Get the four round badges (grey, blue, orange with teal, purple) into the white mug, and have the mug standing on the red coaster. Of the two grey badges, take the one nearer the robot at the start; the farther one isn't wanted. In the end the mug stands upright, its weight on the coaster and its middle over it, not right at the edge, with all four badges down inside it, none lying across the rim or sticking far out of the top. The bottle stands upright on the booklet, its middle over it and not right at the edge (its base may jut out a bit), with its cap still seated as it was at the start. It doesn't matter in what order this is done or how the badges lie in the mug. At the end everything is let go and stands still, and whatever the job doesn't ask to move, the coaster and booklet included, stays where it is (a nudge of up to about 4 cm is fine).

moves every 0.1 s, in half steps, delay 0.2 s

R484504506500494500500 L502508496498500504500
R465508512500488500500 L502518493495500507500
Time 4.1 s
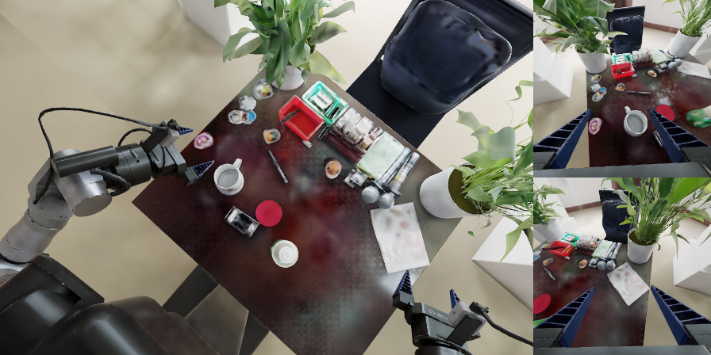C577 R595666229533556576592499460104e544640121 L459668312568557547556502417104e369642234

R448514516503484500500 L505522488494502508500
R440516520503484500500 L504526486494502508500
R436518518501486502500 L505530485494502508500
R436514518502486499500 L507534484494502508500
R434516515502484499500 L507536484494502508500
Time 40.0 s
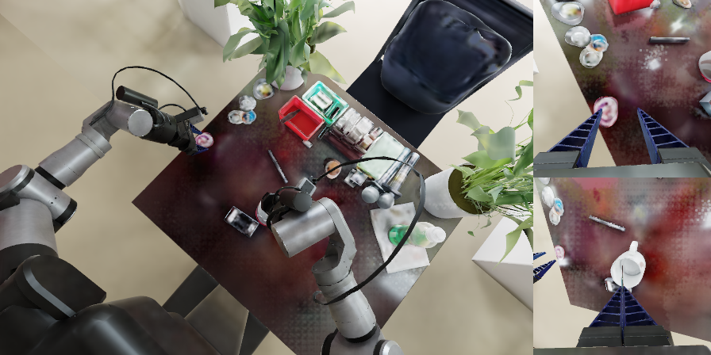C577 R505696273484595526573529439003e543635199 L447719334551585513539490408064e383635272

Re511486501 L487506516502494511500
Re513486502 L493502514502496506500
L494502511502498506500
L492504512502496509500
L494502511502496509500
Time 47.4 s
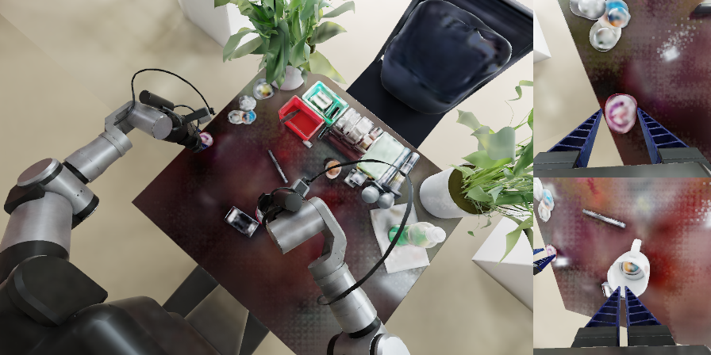C577 R502706274483595526573529439010e544632201 L444732341536591519547500412064e393639276

L502510499
L500510497
L498514494
L496516493
L500500500500500500500
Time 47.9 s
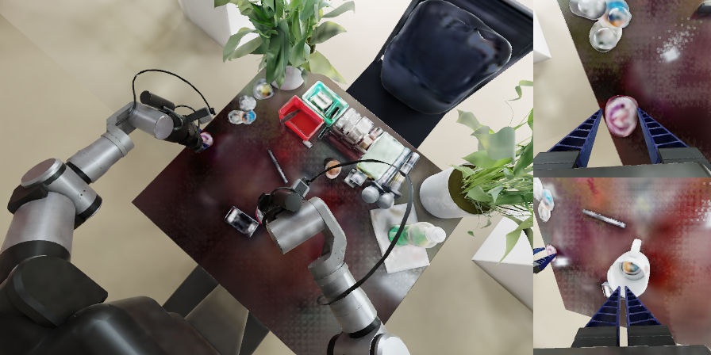C577 R502706274483595526573529439010e544632201 L445733341536591520547500412065e394639276

L500500500
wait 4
L495504491
L490504485
L490504488498500501476
L492504494497500503476
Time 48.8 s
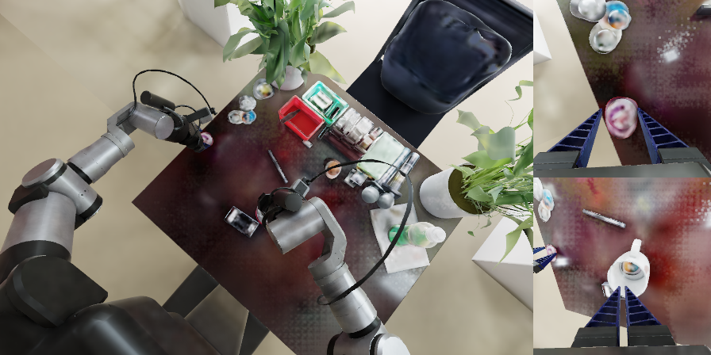C577 R502706274483595526573529439010e544632201 L445733341537591520547500412065e395639276

L493504498500500503486
L495504497500500503488
L495504497498500501488
L495504497498500501488
L495494497
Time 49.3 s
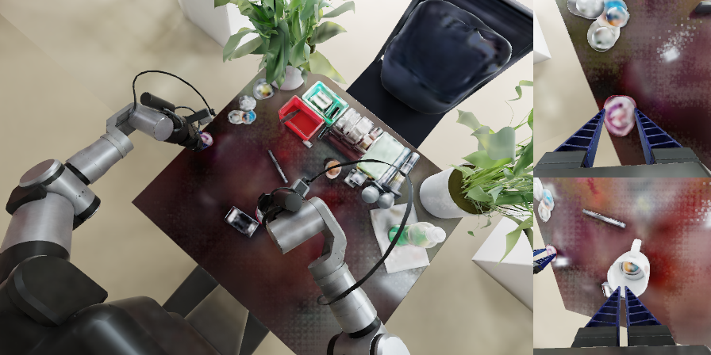C577 R502706274483595526573529439010e544632201 L445733340536591519547500411054e393639275

L495484497
L500470500
L503462503
L503460503
L504462502
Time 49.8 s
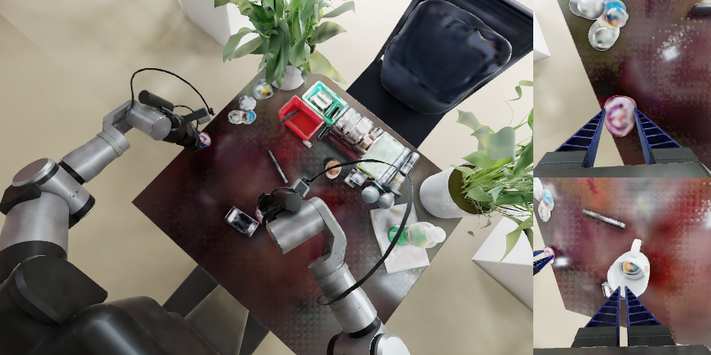C577 R502706274483595526573529439010e544632201 L444729340535592518547500412053e391638275

L504476502
L504490502
hold
L504496502
L504496502
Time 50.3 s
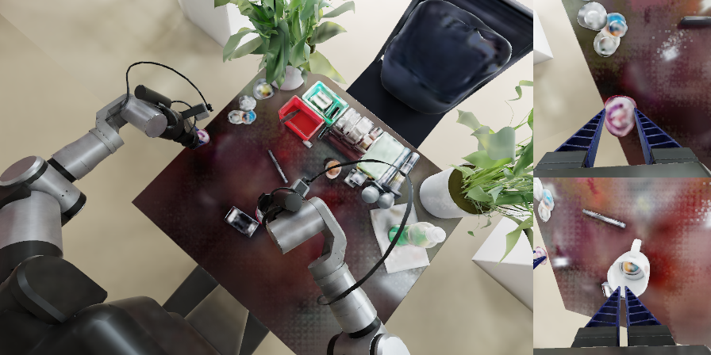C577 R502706274483595526573529439010e544632201 L444724340535592519547500411052e388635276

L501496502
hold
hold
L500500500500500500494
hold
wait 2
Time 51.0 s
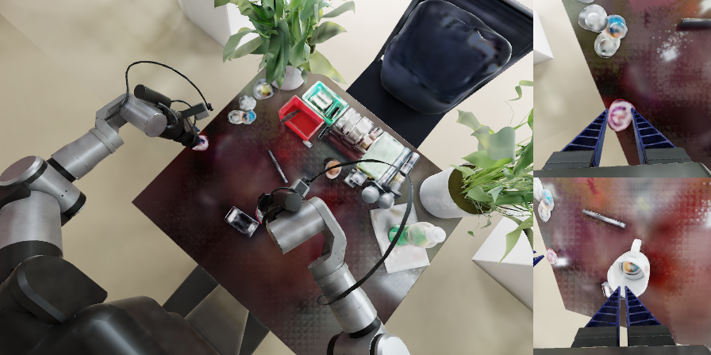C577 R502706274483595526573529439010e544632201 L444723340536592519547500412042e388635276

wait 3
L499504498500484500523
L495508497500468500523
L496508493502466499514
L499508493502466499500
L499508493502466499500
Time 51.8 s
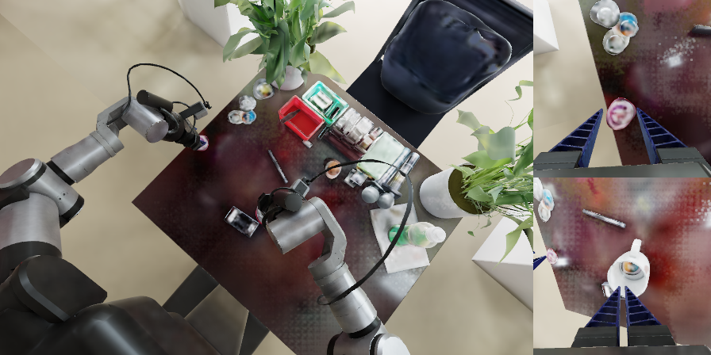C577 R502706274483595526573529439010e544632201 L443724340532592524560500420063e387636274

L499506493500466500500
L498506494500466500500
L500504497502466499500
L499506496502466499500
L499506496500466500500
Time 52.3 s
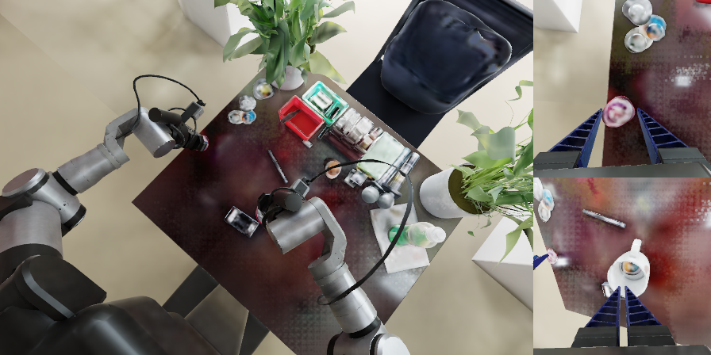C577 R502706274483595526573529439010e544632201 L441726339521591536585501447064e387640270

L499506493499466498500
L502504496502466499500
L502502499502466499500
L503504497502466499500
L503502500502464499500
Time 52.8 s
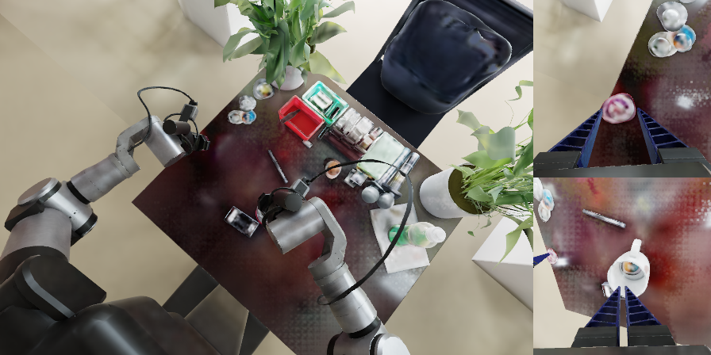C577 R502706274483595526573529439010e544632201 L440728338508591541598501478064e391646266

L503504497500466497500
L503500500502482499500
hold
hold
hold
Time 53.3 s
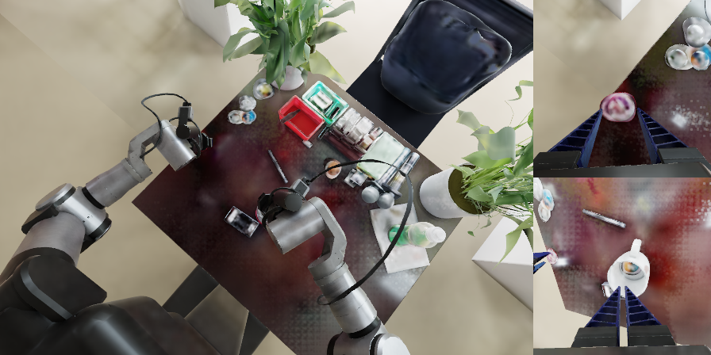C577 R502706274483595526573529439010e544632201 L439728337500591542600500500064e395650264

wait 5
L503508500
L503514500
L500514497
L499512498
L498512501
L498510501
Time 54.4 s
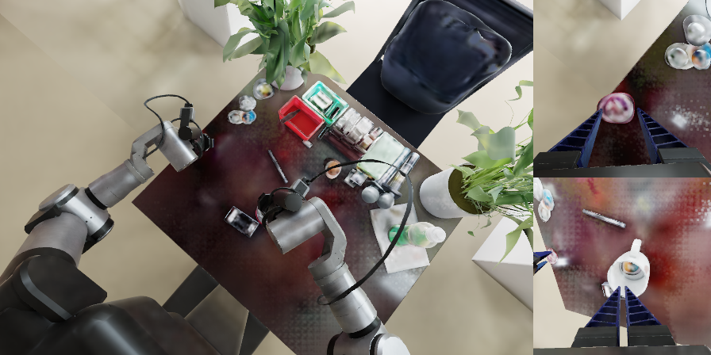C577 R502706274483595526573529439010e544632201 L440730337500590543600500500064e396650264

L498508501
L499508498
L499508498
L499508498
L497506500
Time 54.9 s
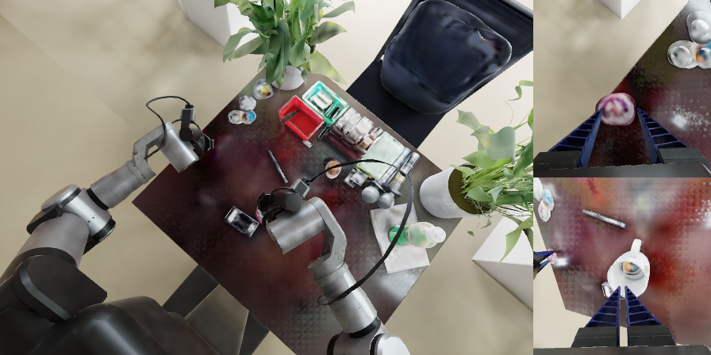C577 R502706274483595526573529439010e544632201 L440732338500590543600500500064e397651264

hold
hold
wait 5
L499504498499500498500
hold
L497504497
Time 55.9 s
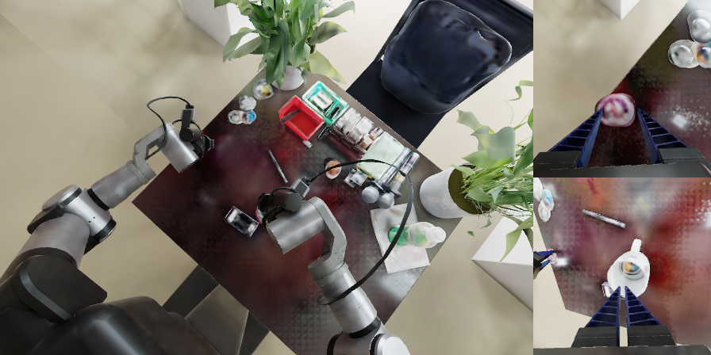C577 R502706274483595526573529439010e544632201 L440733338500590543600500500064e397651264

L497504497
L497504497
L497504497
L497504497
L497504497
L497504497
L497504497497498500477
L497504497497498500477
L500504494499500498486
L500502494499500498487
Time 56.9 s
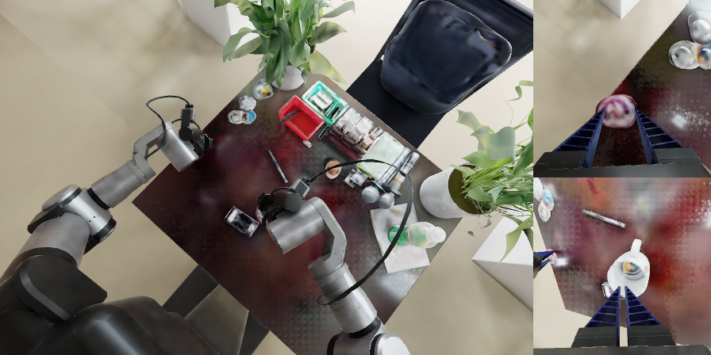C577 R502706274483595526573529439010e544632201 L440733338500590543600500500055e397651264

L500502494500500500487
L499502496500500500487
L499502496
L499502496
L499502496
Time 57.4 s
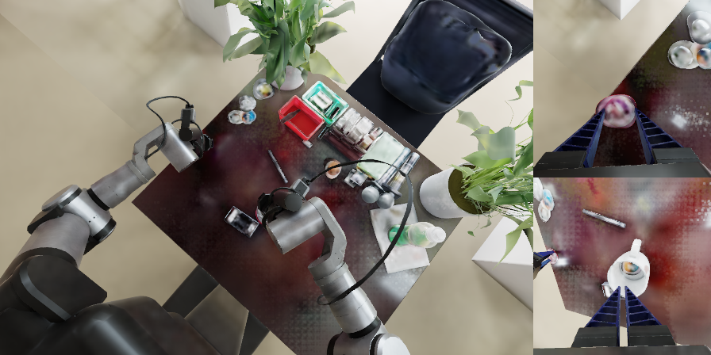C577 R502706274483595526573529439010e544632201 L440733338501590543600499500054e397651264

hold
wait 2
L499498498
L499494498
L497486500
L498478504
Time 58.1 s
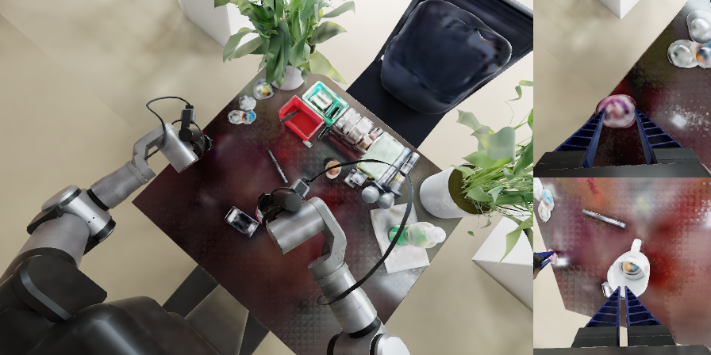C577 R502706274483595526573529439010e544632201 L440733337501590543600499500054e397651264

L501470507
L502466506
L501476507
L501490507
L498496504
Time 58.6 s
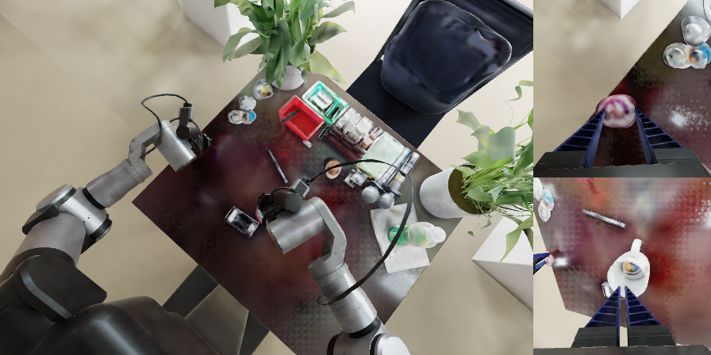C577 R502706274483595526573529439010e544632201 L440728337501591542600499500054e395650264

L498496504
L501494504
L502494506
L501496504
L501496504
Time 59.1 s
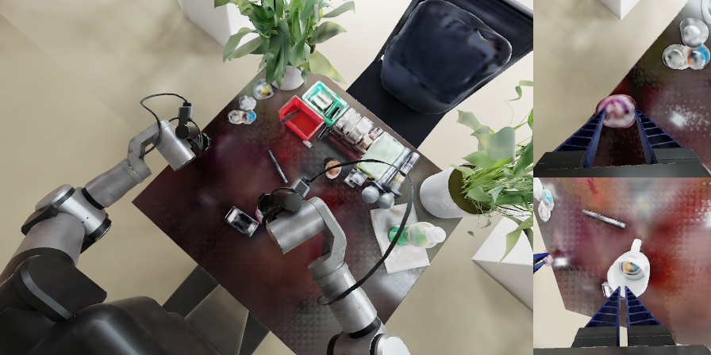C577 R502706274483595526573529439010e544632201 L440727337501591542600499500054e395650264

L500498503
hold
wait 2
R498492501504498507515 L514488488499514493490
R497482503506496516515 L526476475501530486490
R497476503506496519508 L528468462500534484490
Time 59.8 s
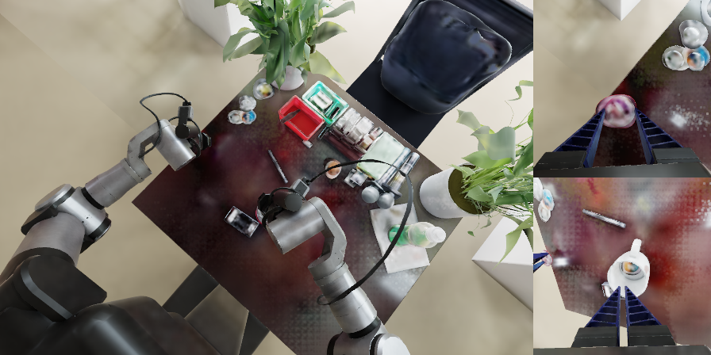C577 R502706274482595526573531439013e544632200 L441727337503591542600498498054e394649264

R494472505507496520500 L535464454500534484490
R497482505503498513500 L522476473501520492490
R497480505503498513500 L521478469501520492490
R491468508504494517500 L533466459501530486490
R494464511506496519500 L539458453500534484490
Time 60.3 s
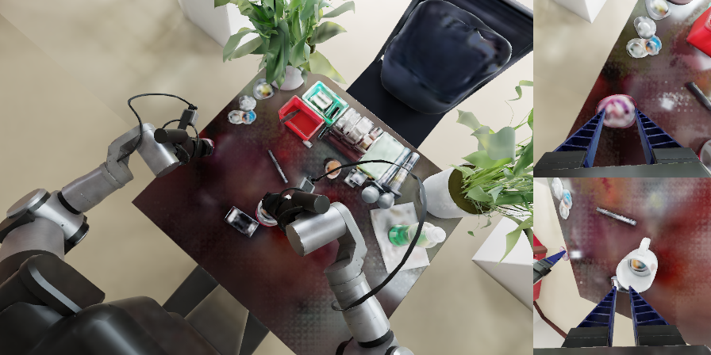C577 R501700275468590530570544443024e548633196 L449719329524589539595486472054e384645261

R495466512506496519500 L537460455500534484490
R498480507505498512500 L521478472499520490490
R498480507505500512500 L518478472501520492490
R491470508504496517500 L531466460500530487490
R497480508502498511500 L522476473499520490490
